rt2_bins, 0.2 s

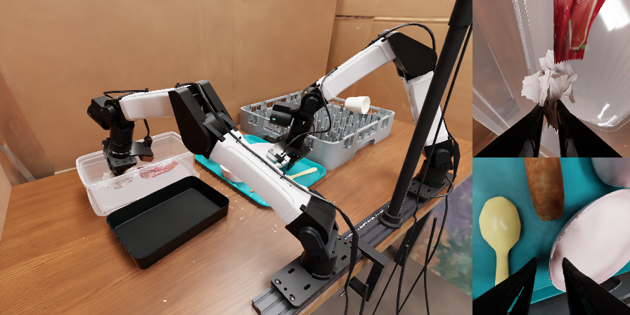R 334 14 26, 27 3 -96, 95 14 28, 35. L 557 507 64, 41 19 -89, -91 -2 -42, 19. Camera -173 564 475, 72 -49 -50, -57 -82 -1

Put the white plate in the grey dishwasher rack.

0 128 128 128 128 128 128 161 128 128 128 128 128 128 255
